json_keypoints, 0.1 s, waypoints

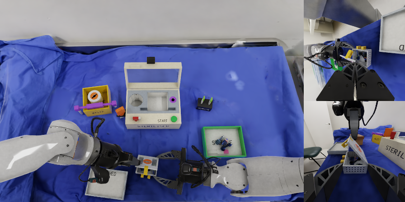R 189 -2 22, 16 95 -27, 99 -17 0, 60. L 200 69 86, -11 -69 -71, 12 70 -70, 0. Camera 115 21 825, 37 0 -93, -1 -100 0
{"right": {"points": [169.6, -115.4, 54.5, 149.6, 5.1, 21.8, 228.4, -8.3, 21.8]}, "left": {"points": [213.2, 152.4, 171.7, 200.9, 76.1, 79.3, 198.4, 62.1, 93.4]}}

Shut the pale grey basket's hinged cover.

{"right": {"points": [169.9, -116.2, 54.1, 170.0, 0.8, 21.2, 208.5, -5.7, 21.2]}, "left": {"points": [204.4, 153.1, 162.6, 191.9, 77.7, 69.6, 189.5, 63.5, 83.6]}}
